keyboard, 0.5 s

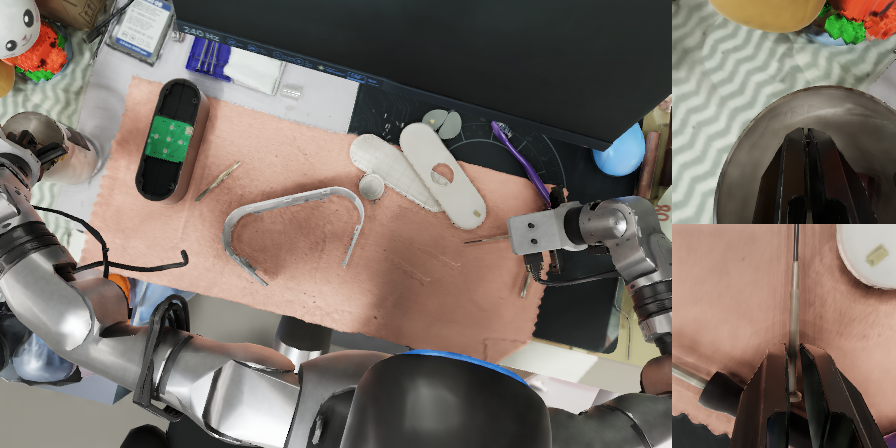R 269 745 27, -41 91 -8, -17 1 99, 8. L -416 676 156, -28 77 57, 89 -1 45, 2. Camera 765, 0 100 6, 100 0 0

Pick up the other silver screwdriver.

R> a100 r57 w22 i6 e9 j13 x8 L> d1 r5 s1 z12
